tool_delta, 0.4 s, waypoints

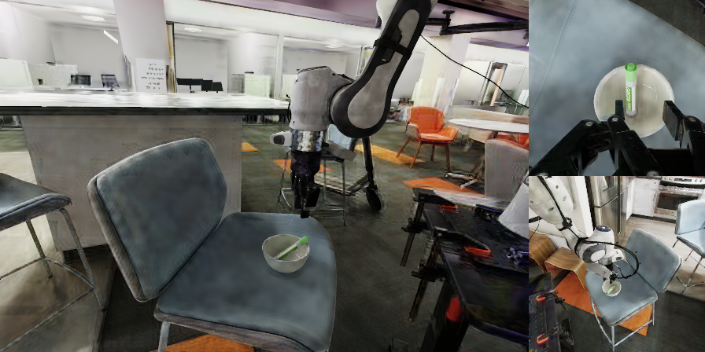R 114 313 606, 3 100 2, 23 1 -97, 44. Camera 485, 2 34 94, 100 -5 0

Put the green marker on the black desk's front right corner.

R483494541499497491501
